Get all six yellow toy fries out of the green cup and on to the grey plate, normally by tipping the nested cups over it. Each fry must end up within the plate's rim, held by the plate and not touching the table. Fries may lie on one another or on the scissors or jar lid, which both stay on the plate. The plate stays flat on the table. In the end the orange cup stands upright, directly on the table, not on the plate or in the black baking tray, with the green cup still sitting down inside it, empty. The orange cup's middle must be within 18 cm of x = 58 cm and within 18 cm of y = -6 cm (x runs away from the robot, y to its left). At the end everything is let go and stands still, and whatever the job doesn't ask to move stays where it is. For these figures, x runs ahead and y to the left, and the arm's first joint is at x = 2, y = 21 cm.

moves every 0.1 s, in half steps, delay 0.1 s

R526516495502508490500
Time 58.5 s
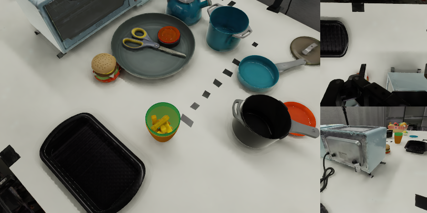C563 R410560325494600502424494564088e337474234

R551534491503516477500
R550534488503516477500
R560542481501520472500
R567544480502524468500
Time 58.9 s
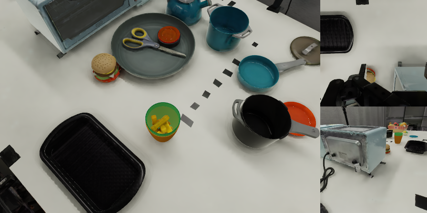C563 R417564325503600504428499569088e336474234

R561538482501522470500
R564542481502522468500
R570546481504524465500
R563540482502520468500
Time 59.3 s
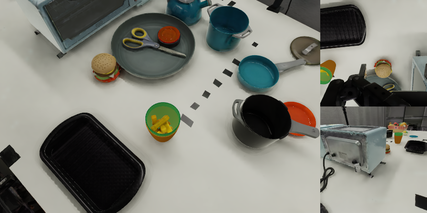C563 R427570323519598505437508577088e335474237

R566546481502522468500
R572548482503524467500
R562542484503522471500
R565546483503522471500
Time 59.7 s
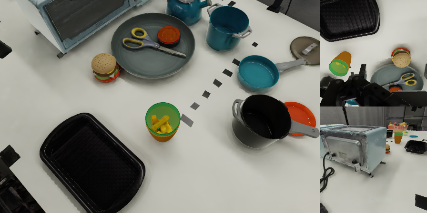C563 R438578320536593504449516584088e335473244

R571548486504524469500
R564540487502520473500
R565546488503522471500
R572548488504522469500
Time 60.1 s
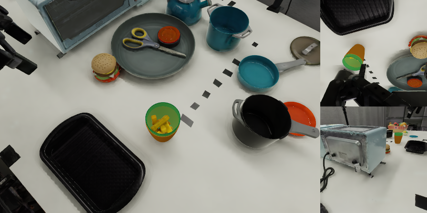C563 R446583318548588500459522589088e337472253

R562542491504520474500
R565548490506522474500
R574544493508522471500
R569534500509520473500
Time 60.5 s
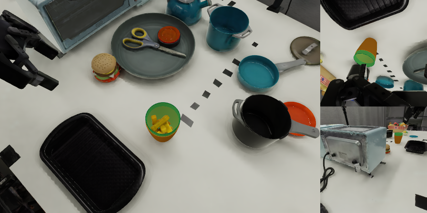C563 R455591314561579495473527592088e343472264

R575538500509522471500e598502540
R584538502510522470500
R576530505509520473500
R582532510512522470500
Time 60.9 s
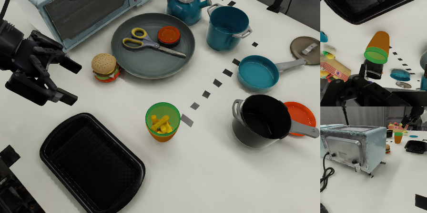C563 R465598311572568488489529595088e357473269

R585534509513522468500
R573532510513518473500
R567536510513518477500
R562534508510516480500
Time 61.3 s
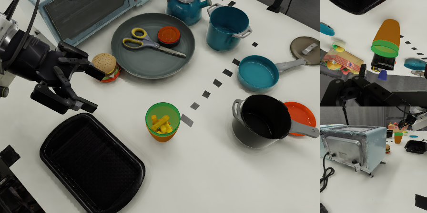C563 R475602309580557482503527596088e376475263

R555528507509514482500
R546526510509512484500
R536520508505508487500
R532514506504506491500
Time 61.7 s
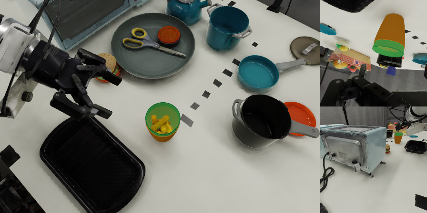C563 R480606309583552479510524597088e388479258

R528510505503502493500
R528506505502502494500
R529504503
R529504503
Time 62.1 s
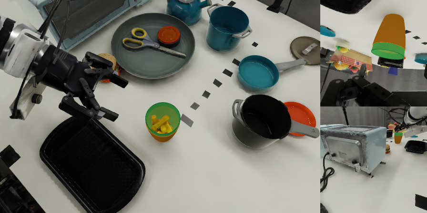C563 R482608309583552479511522597088e394481257

R527502502
R521502502
R516498504
R513496505
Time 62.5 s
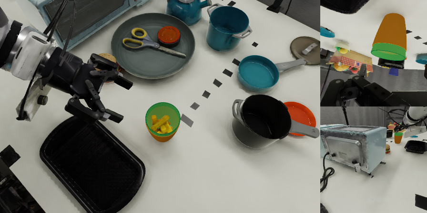C563 R484609309582552479511522597088e396483256

R511494505498498495500
R511492505498498495500
R509494504
R506498502
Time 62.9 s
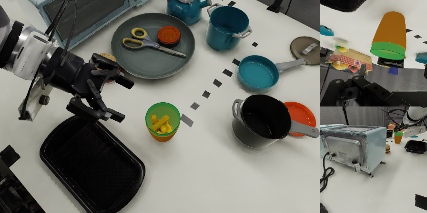C563 R485608309583551479511522597088e396483256

hold
hold
hold
hold
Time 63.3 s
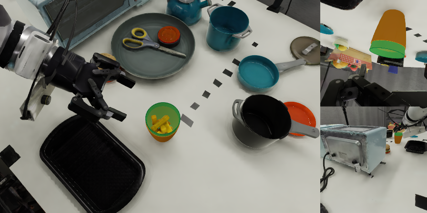C563 R485608309584550479511522597088e397484256

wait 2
R523516492
R547534485
R545536486
R554548485
R554548490
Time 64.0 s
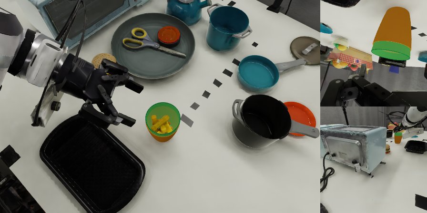C563 R491612306584549479511522597088e402487254

R555546492
R543536496
R538530498
R532522500
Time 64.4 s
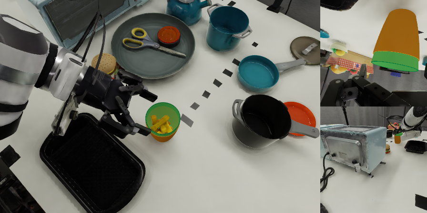C563 R498617304584550479512521597088e408492252

R530518499
R526516500
R522514498
R515510500
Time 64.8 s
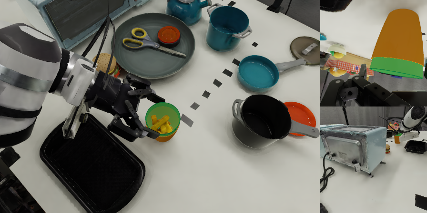C563 R502620304584550479513520597088e412495251

R515508500495498502500
R517508500495498502500
R518508499495498502500
R515508500495498502500
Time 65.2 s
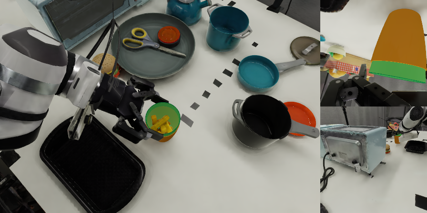C563 R504621304584550479513520597088e413497251

R511506500495498502500
R506504500495496502500
R504500502495496502500
R504500502495496502500
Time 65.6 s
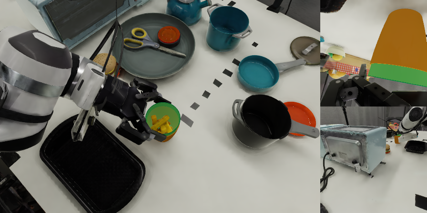C563 R505622303584550479513520597088e414498250

hold
hold
hold
hold
